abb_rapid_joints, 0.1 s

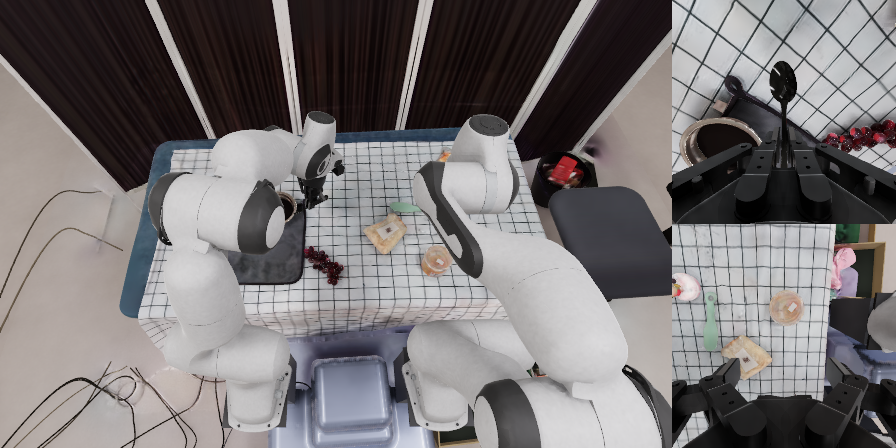R joints 1 -41 -1 -153 0 112 44, 327 -248 301, -1 1 -100, -100 -2 1, 85. L joints -8 16 -10 -123 10 126 -18, 491 108 114, -18 15 -97, -78 -62 4, 8. Camera -141 20 1128, 48 0 -88, -1 -100 -1
T_ROB_R: MoveAbsJ [1.1,-40.9,-0.9,-153.5,0.3,112.0,44.0], vmax, fine, tool0;
T_ROB_R: g_MoveTo 85.0;
T_ROB_L: MoveAbsJ [-8.3,16.3,-9.9,-123.1,10.2,126.0,-18.2], vmax, fine, tool0;
T_ROB_L: g_MoveTo 7.6;

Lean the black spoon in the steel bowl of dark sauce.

T_ROB_L: MoveAbsJ [-7.3,15.0,-7.6,-123.8,14.5,124.5,-17.0], vmax, fine, tool0;
T_ROB_L: g_MoveTo 0.0;
